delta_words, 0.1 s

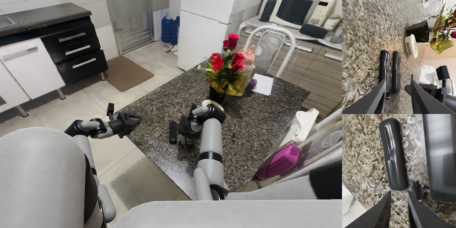R 52 608 467, -36 86 35, 88 44 -18, 20. L -137 552 488, 71 34 62, 43 -90 0, 30. Base. Camera 685, 1 72 69, 100 -1 0

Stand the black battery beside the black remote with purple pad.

R left 1 down 6 near 2 tipnear 1 ccw 3 tipright 7 open 1 L right 0 tipaway 0 open 2 B500500500
